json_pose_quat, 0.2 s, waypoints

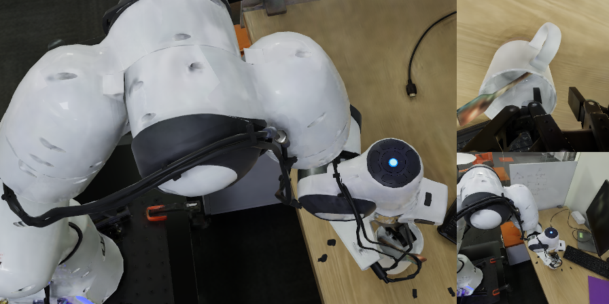R 7 -561 116, 9 -23 -97, 94 34 1, 37. Camera -329 -210 1121, 47 -7 -88, -16 -99 0
{"arm": {"position": [0.007, -0.561, 0.116], "rotation": [0.104, 0.572, 0.810, -0.070], "gripper": 0.037}}

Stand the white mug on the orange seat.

{"arm": {"position": [0.007, -0.564, 0.103], "rotation": [0.097, 0.583, 0.804, -0.069], "gripper": 0.038}}
